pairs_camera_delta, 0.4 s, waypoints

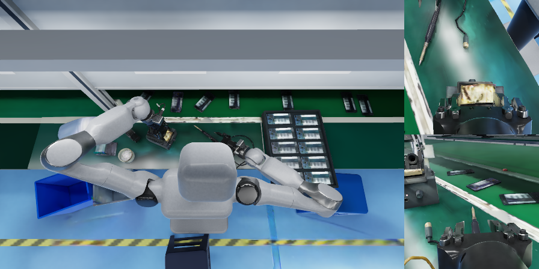R 65 6 1174, -72 -39 58, 61 -75 26, 45. L -206 5 1121, 28 43 86, -41 86 -30, 57. Camera 1188, 0 -32 -95

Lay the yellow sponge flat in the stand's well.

R: position x=+0 y=+0 z=+0 rotation rx=+0.0 ry=+0.1 rz=+0.0 grip=-1 | L: position x=+2 y=-4 z=+1 rotation rx=+0.4 ry=+0.1 rz=+0.4 grip=-4
